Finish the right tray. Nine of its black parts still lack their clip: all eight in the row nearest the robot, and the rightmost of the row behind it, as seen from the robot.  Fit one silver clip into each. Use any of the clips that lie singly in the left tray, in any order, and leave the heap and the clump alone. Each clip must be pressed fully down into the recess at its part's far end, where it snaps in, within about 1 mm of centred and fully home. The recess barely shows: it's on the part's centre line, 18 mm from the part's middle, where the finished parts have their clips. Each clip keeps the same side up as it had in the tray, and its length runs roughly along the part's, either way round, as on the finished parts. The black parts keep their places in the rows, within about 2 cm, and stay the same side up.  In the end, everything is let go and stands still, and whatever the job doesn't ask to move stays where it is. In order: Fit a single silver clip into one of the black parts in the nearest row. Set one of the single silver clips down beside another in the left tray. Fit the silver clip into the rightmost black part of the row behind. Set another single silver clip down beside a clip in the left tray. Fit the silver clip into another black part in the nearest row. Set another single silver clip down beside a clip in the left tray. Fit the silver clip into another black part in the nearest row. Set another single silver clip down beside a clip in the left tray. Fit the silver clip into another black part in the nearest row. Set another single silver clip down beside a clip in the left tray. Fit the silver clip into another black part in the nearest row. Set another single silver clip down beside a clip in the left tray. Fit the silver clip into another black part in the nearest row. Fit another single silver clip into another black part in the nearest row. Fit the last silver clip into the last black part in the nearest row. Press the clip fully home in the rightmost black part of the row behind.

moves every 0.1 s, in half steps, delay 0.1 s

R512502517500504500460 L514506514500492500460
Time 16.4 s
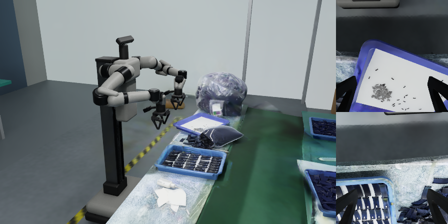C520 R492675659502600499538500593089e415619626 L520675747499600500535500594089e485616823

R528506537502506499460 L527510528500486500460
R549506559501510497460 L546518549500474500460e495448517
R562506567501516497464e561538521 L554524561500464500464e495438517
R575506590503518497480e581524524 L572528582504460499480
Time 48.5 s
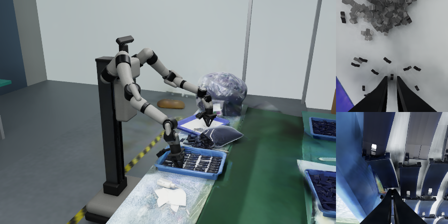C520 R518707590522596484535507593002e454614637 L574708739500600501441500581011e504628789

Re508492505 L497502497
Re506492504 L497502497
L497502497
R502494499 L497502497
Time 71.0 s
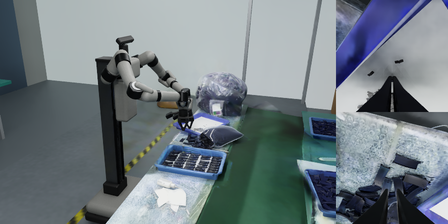C520 R527689678503600499508500600011e457612640 L540707728512599501500499600002e495631803

R502498495 L501498497
R501498497
hold
hold
hold
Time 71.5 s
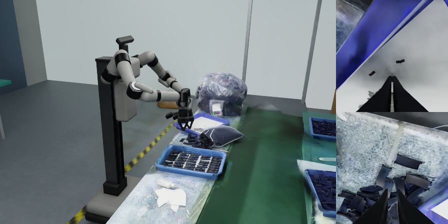C520 R526689678503600499509501600011e457612640 L540707727512599501500499600002e495631803

hold
R502498499500500500507 L500498500500500500517
R502498499500500500507 L500498500500500500517
R503498501500498500505 L504484505498490501510
L509472507499480503500
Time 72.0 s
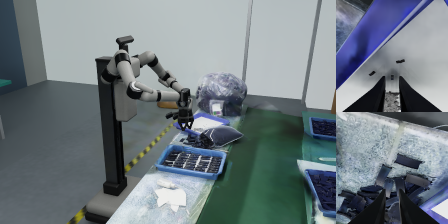C520 R527689678503600499509501600017e457612640 L540707727512599500499500600017e495630804

L526464525499462504500
L540466539499448504500
L556472554499442504500
L560480561500442506500
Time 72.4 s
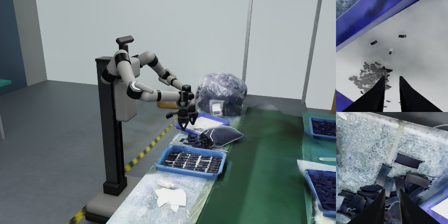C520 R527689678503600499508501600017e458612641 L548698732509600499465504594018e495628806

R504500522 L562488567501442508500
R511500541 L566494570501440508500e510482503
R519500570500498500500 L564494566499440509500e512484498
R521502586501496502500 L568490565498442507500
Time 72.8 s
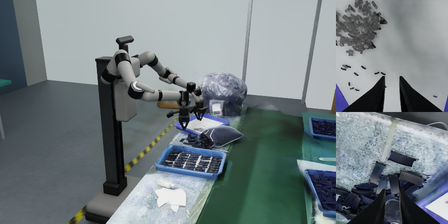C520 R529689684503600498508502600017e461613644 L561698745502600502429500570018e496626807

R525500610 L566484553497450503500
R532498624503496501500 L554488542498458505500
R531502633503494501500 L539494531498474505500
R531508633501494502500 L534494528499484503500e517480488
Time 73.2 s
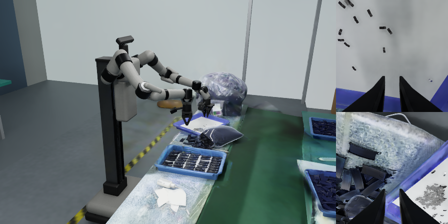C520 R535689706502600499505501600017e471617656 L574696756500600500411500545018e498625805

R525530616501494502500 L517494513501492502500e513474495
R518552602 L510490503
R507564568503496503500 L501494497
R502564546506496504500
